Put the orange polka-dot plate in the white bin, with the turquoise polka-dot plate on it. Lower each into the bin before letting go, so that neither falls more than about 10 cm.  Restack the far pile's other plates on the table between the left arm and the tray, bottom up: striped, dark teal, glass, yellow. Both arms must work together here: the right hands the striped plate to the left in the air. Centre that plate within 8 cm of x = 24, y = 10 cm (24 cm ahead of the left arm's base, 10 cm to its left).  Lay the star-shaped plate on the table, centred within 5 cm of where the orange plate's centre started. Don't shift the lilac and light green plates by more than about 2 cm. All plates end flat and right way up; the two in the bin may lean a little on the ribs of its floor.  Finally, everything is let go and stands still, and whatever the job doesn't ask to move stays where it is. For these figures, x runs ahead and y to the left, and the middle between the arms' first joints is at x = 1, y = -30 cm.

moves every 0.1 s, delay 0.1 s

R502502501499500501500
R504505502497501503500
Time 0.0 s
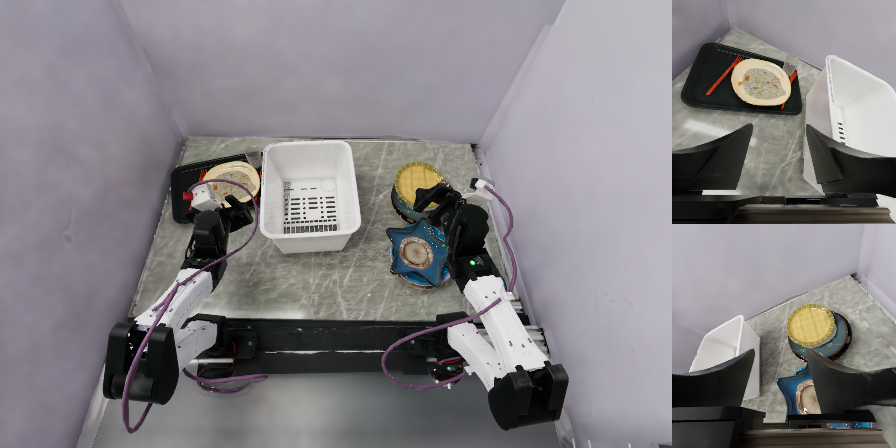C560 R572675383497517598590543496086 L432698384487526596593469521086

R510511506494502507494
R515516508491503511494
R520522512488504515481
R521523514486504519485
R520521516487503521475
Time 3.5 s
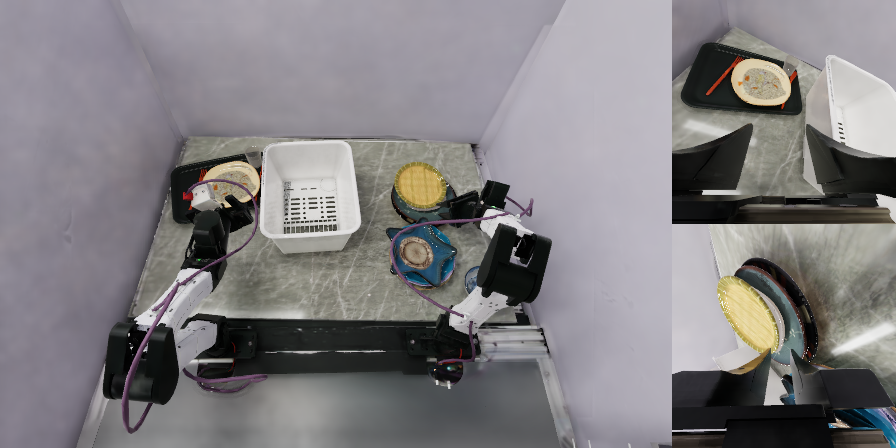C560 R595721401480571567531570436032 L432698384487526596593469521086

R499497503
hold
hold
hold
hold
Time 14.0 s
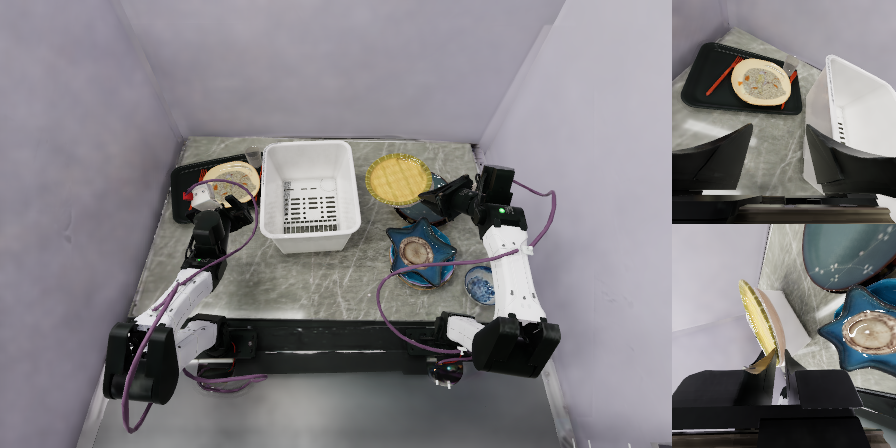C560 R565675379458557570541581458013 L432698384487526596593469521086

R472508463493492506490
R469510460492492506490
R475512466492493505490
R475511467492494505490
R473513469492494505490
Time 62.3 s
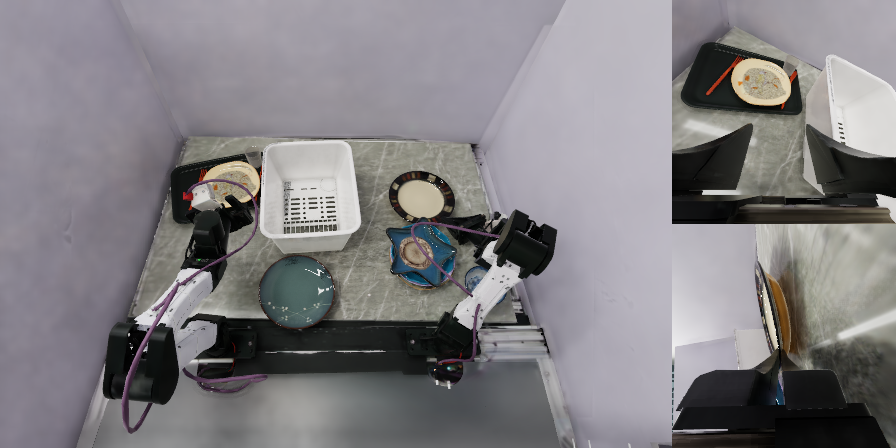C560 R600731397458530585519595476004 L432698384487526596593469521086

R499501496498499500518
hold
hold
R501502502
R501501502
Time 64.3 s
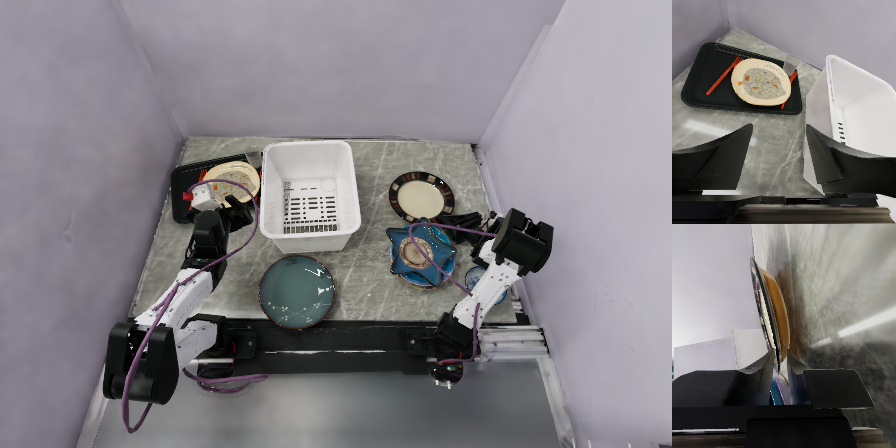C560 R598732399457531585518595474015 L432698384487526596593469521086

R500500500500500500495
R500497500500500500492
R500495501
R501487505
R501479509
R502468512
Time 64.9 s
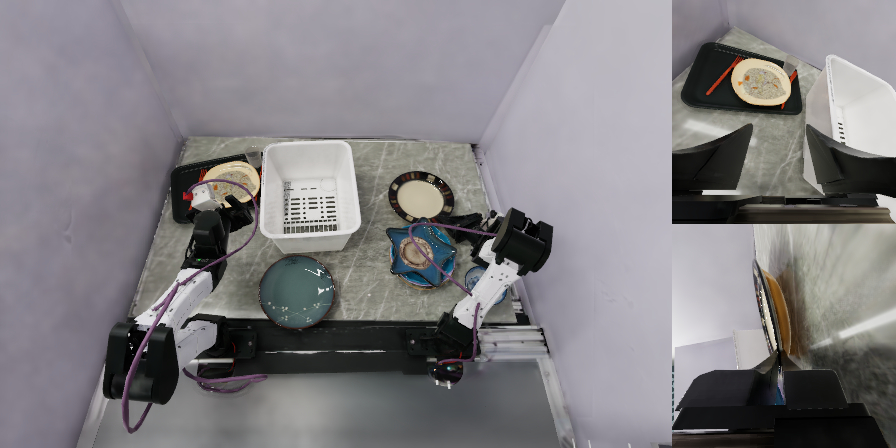C560 R598731400457531585518595475005 L432698384487526596593469521086

R502458513
R501456511
R501456509503499500496
R500462507505498500496
R498466505507497500496
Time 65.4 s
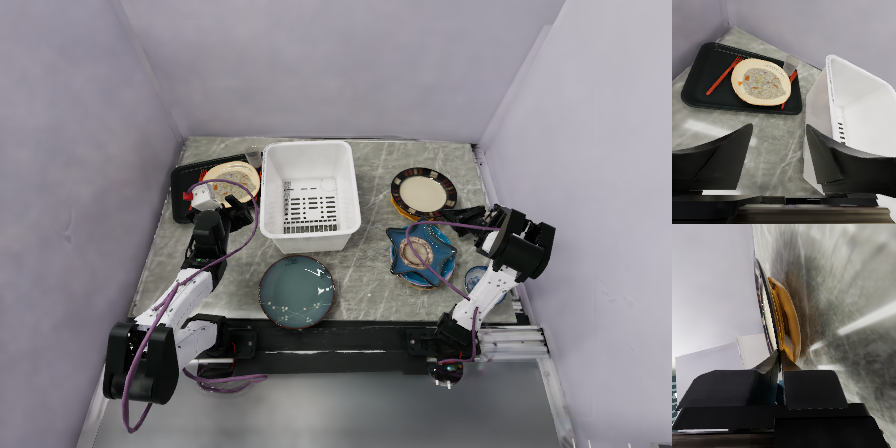C560 R599727403460537584517593468005 L432698384487526596593469521086

R497469505508496500496
R497468505509496500496
R497468505509496499496
R497468505509496499496
R497469505509496499496
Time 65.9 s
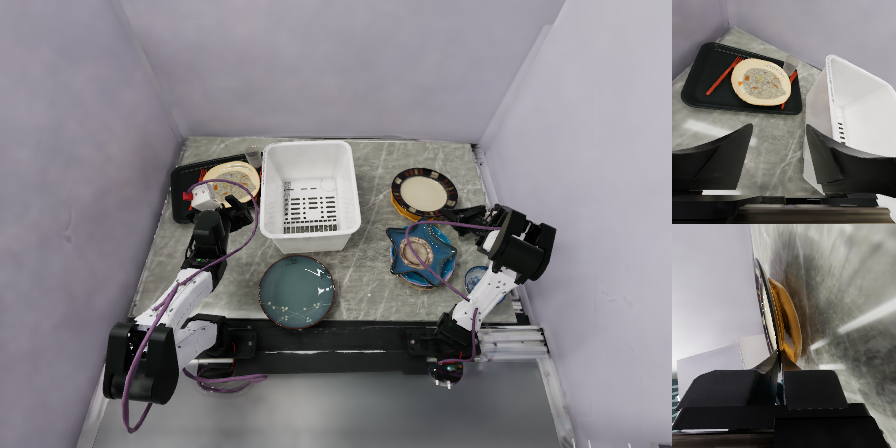C560 R599726403461538584517593466005 L432698384487526596593469521086

R497474505508496499496
R496483502506496500496
R496494500503496501496
R497500498501497501496
R499502499
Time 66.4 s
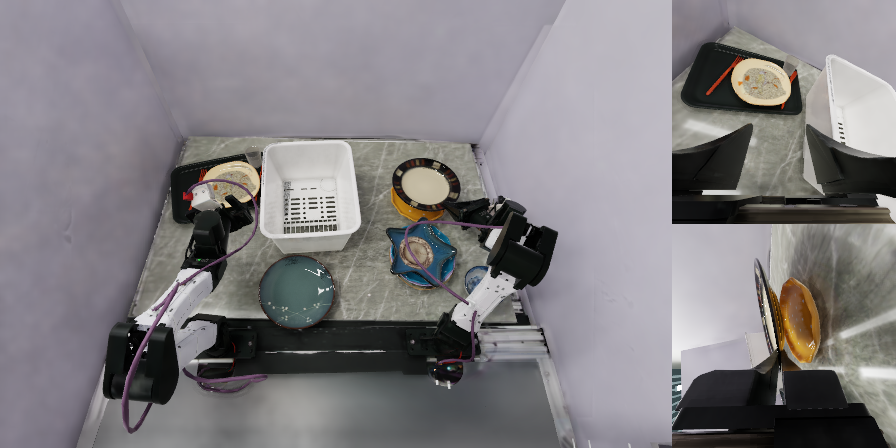C560 R599718404458532585518595473005 L432698384487526596593469521086

R500503500
R501503501
R502504501
R502504501
R501504500
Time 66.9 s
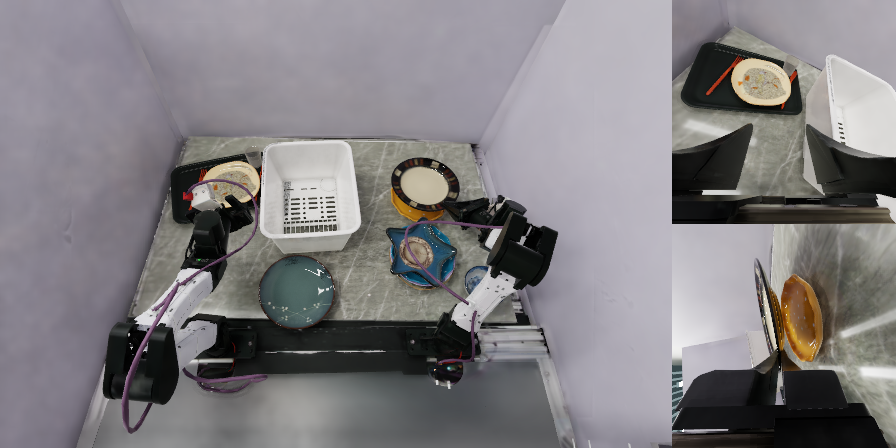C560 R598717404457531585518595475005 L432698384487526596593469521086

R501504500
R501504500
R501504500
R499499499 L501497498499501498500
R497494498 L502494496498502497500
R490481493499502499496 L506485490496504492460
R482469488 L512475486495506487460
R474460482499503500496 L515469484494507483460
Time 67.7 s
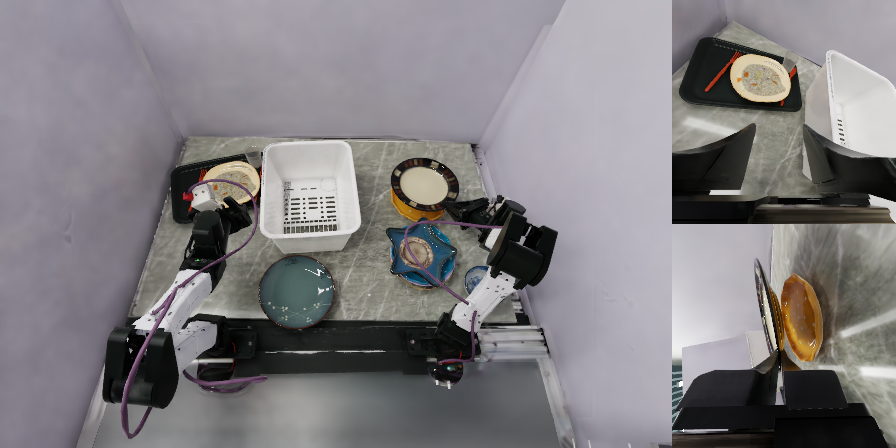C560 R597716404457531585519595475005 L433697382489528595592467520062

R470460476498504501496 L518473482491508482484
R470469474495505502496 L519485480488509482489
R471481472492507504496 L522492478486509482500
R473487472490508504496 L523493476486509482500
R473488472490509504496 L525490476487509482500
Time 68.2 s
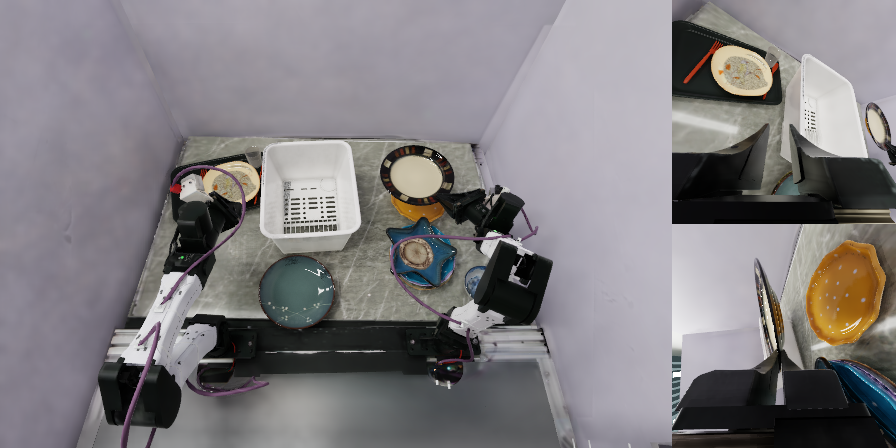C560 R585698397456527586522596481005 L438686378503534594586452515033

R484496480491509503496 L519491482490507486500
R485495481492509503496 L519491482491507486500
R484495480491510503496 L521491481491507485500
R480493477491510503496 L524487478490508483500
R485495481493509502496 L519486483493506486500
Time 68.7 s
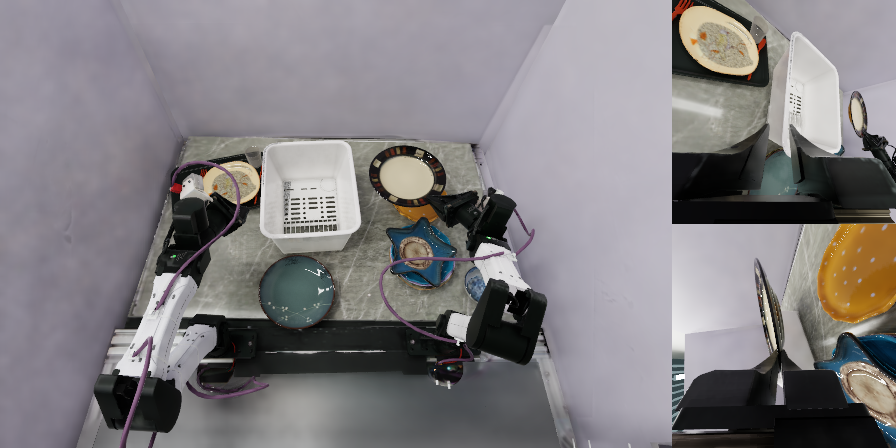C560 R575690390457529586520595478005 L445683372516542589579440514033

R484493482494508502496 L522485482493506486500
R485496483493510502496 L524487481492507485500
R481495481491511501496 L528486478491508484500
R475491478493511501496 L531483477491509482500
R474489479495511500496 L532482476491509482500
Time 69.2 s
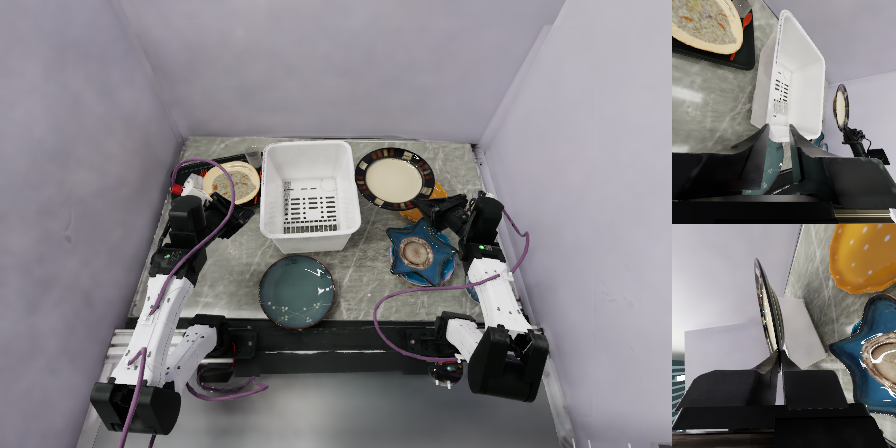C560 R563683381457531585520595475005 L451679367528546585570430515033

R477488482496512500496 L532483476491509481500
R480489485497513500496 L532484476491509481500
R481487487499514500496 L533484476490509481500
R481483488501515500496 L533483476490509481500
R494480497503516500496 L524485482493507486500
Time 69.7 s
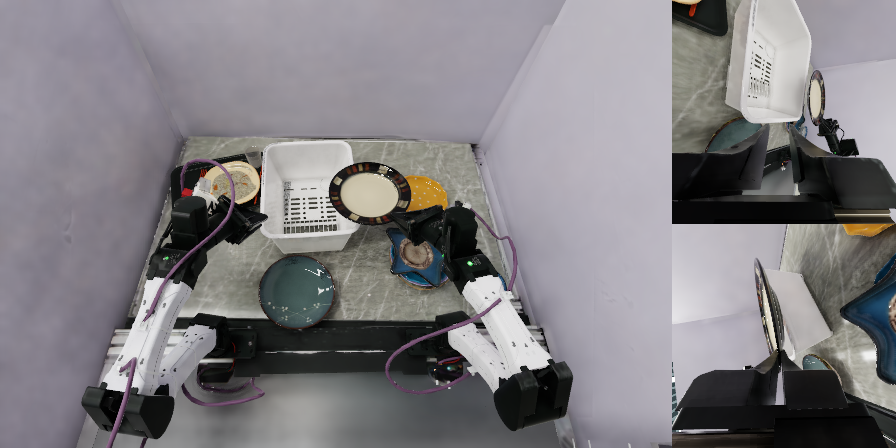C560 R545683370454538580522592469005 L461675361544546577557419516033

R494477499505516501496 L524485484493507486500
R494476499506517502496 L525486484493507485500
R488476497507518502496 L530485483492508484500
R492475498507515503496 L524486486494507487500
R495474502507516504496 L524487492495506487500
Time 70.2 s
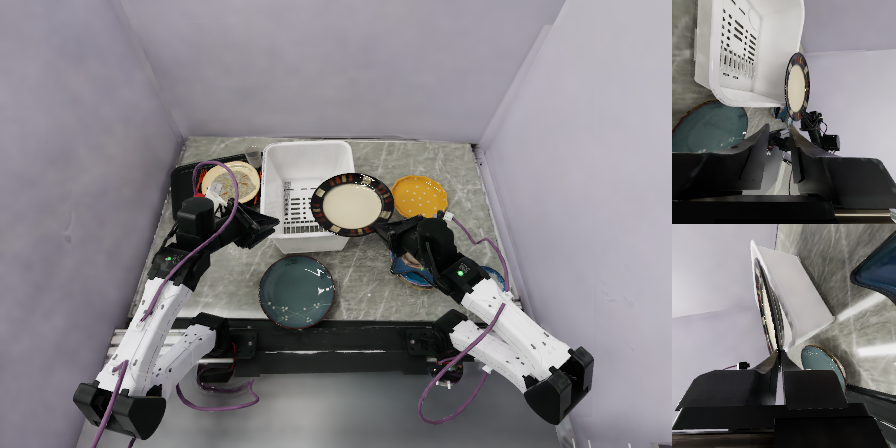C560 R533683361455542579526591467005 L470672356556545569545413520033

R501475508507518504496 L523488496496505487500
R501477510507519503496 L525489498496506487500
R499478507507516503496 L524492498496506488500
R503478509507516504496 L520497501496505491500
R508478512508516504496 L518500502497504492500
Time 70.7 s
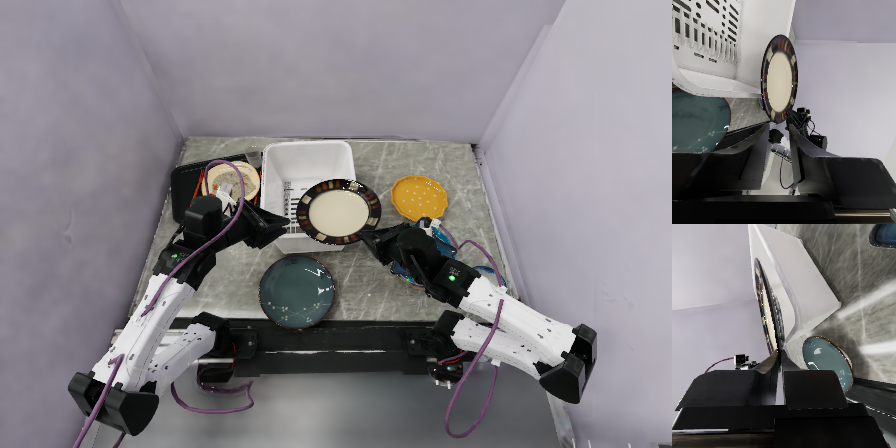C560 R525682356455542579526591467005 L477669354565541564535409522033

R511477514508517504496 L516502502497503494500
R511477515508516504496 L514504502497503495500
R510477514507515504496 L513503502497503495500
R511478514507514504496 L509503502498502496500
R513478515507514504496 L509504502498502497500
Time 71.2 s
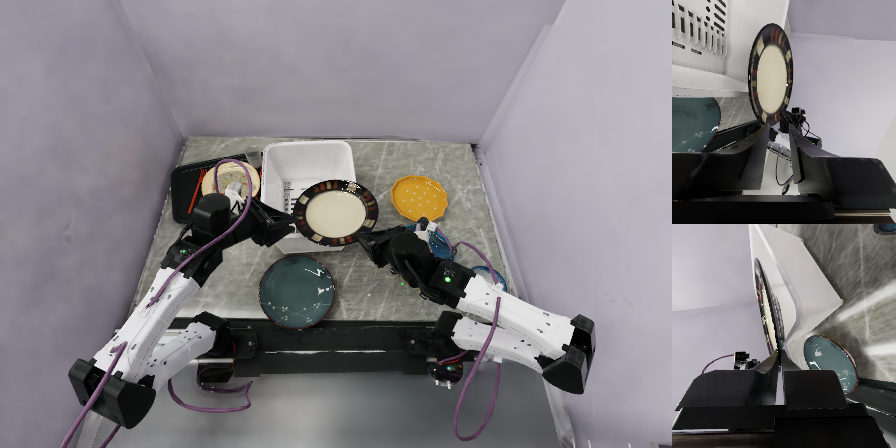C560 R523682355457542580526591467005 L482669356569539562531408523033

R514479515507514504496 L509504502499502498500
R514479515507513503496 L508504501
R514479515507513503496 L506505501
R513479515507513503496 L503504500
R513481514507512503496 L502504500
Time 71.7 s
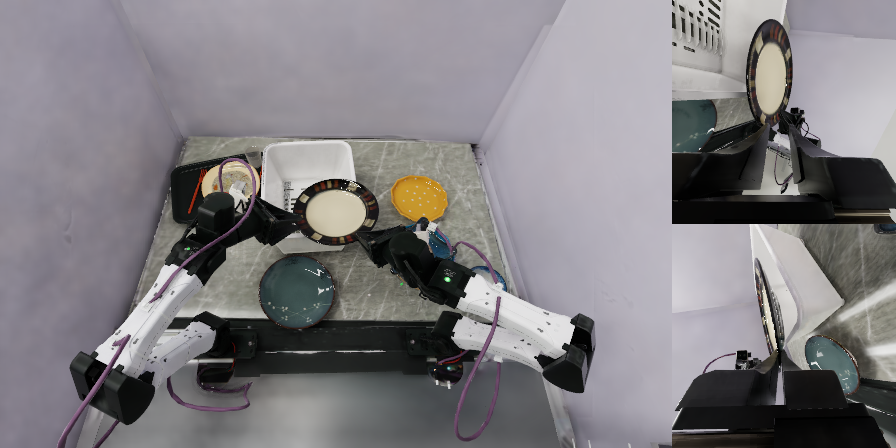C560 R523680355458541581524591467005 L484669356570538561530407523033

R512486513506511502496 L502505500
R511491510505509501496 L502505500
R508493508504507501496 L502505500
R506494506504505501496 L502503500
R503495504503503501496
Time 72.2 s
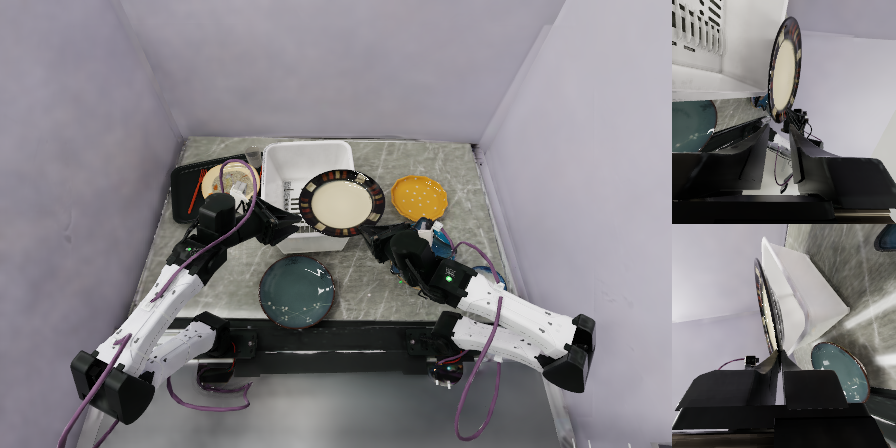C560 R526677358465537586520593469005 L484670357570538560530408524033

R502498502
hold
R500503499
R500504498
R500504498
